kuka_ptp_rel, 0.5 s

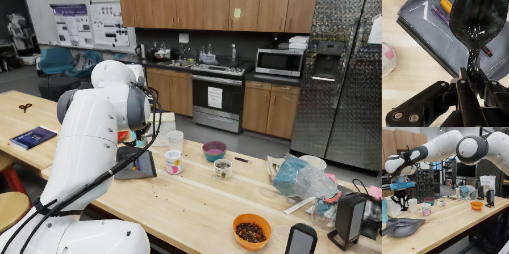R joints 28 48 4 -61 -2 107 35, 649 384 132, -7 -1 -100, 7 100 -2, 16. Camera -152 -312 679, 80 42 -43, 45 -89 -3

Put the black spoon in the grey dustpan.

PTP_REL {A1 0.13, A2 -0.97, A3 0.28, A4 -9.23, A5 0.01, A6 8.42, A7 0.28}
GRIP(0.1)
